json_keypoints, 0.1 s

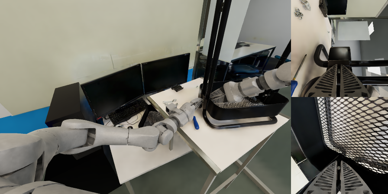R 646 -175 105, 42 59 -69, -77 -18 -61, 10. L 639 -130 102, 79 -61 -3, 3 -2 100, 8. Base. Head 13 36. Camera 47 35 547, 79 22 -58, 20 -98 -9
{"right": {"points": [595.9, -245.7, 187.9, 657.2, -172.4, 113.7, 634.2, -177.7, 95.4]}, "left": {"points": [544.5, -56.0, 106.4, 639.6, -129.8, 116.1, 638.8, -129.3, 88.4]}, "base": [0.0, 0.0, 0.000], "head": [0.222, 0.632]}

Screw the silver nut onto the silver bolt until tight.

{"right": {"points": [589.6, -246.5, 185.0, 656.5, -172.2, 116.8, 634.3, -177.6, 96.1]}, "left": {"points": [545.9, -54.5, 106.4, 641.2, -128.1, 116.1, 640.4, -127.6, 88.4]}, "head": [0.224, 0.634]}
